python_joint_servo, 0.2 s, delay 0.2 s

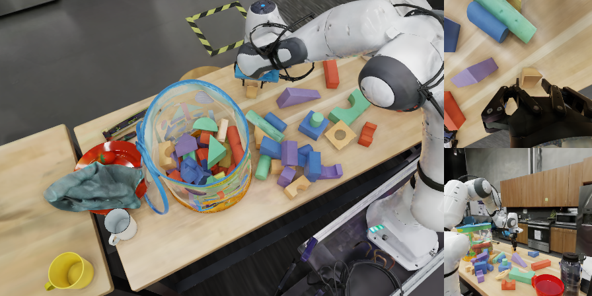R joints 16 29 -12 -109 9 138 44, 627 55 50, 0 0 -100, 71 71 0, 62. Camera 83 585 1030, 36 -26 -89, -59 -81 0
arm.servo_j([0.284, 0.506, -0.208, -1.903, 0.154, 2.407, 0.769])
arm.gripper.move(0.062)

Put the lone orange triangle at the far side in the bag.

arm.servo_j([0.289, 0.530, -0.210, -1.906, 0.158, 2.433, 0.788])
